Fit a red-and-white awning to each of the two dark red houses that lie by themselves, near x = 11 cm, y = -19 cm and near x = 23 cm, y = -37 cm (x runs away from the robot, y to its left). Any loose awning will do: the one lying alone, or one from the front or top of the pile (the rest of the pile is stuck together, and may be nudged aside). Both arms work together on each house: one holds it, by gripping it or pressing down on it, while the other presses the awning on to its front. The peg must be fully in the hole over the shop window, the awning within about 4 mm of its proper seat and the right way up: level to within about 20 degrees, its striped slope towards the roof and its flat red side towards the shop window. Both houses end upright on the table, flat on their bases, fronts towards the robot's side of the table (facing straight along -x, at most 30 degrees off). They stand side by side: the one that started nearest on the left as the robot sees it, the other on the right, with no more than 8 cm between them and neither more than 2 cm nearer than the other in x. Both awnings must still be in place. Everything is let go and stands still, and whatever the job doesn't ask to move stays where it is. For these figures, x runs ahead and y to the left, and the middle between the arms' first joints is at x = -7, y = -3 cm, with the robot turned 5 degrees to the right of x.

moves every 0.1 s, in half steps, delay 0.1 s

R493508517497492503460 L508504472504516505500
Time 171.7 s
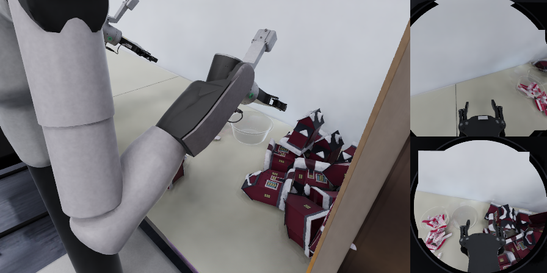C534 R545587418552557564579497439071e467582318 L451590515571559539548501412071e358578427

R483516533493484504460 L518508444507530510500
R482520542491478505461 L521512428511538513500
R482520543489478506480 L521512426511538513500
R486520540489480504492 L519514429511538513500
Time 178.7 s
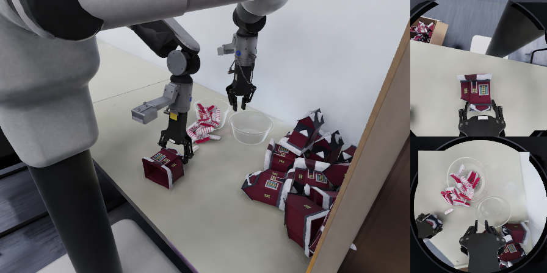C534 R528603439500600499594500533021e525505365 L480626404489598483416500555071e433524464

hold
hold
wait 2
L500502500500500500477
L500500500500500500477
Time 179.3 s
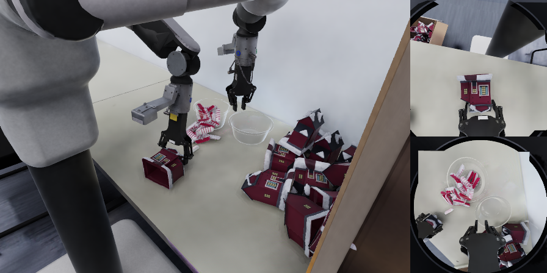C534 R528603439500600499594500533021e525505365 L480626404489598483416500555063e434524464

L500500500500500500484
L500500500500500500488
L500500500500500500488
L500500500500500500488
L498486501
L497472503
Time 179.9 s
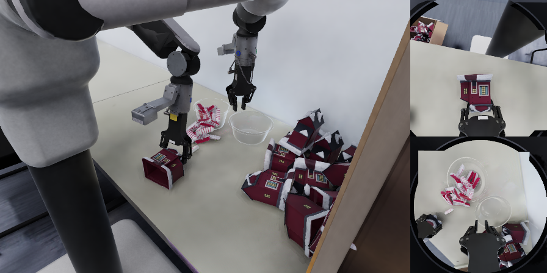C534 R528603439500600499594500533021e525505366 L480626404488598483416500555060e433523465

L487466511500488500490
Re494482508 L478468517500476500490
R481506487e499484496 L465480528500472500490
R469510474 L458490534499472498490
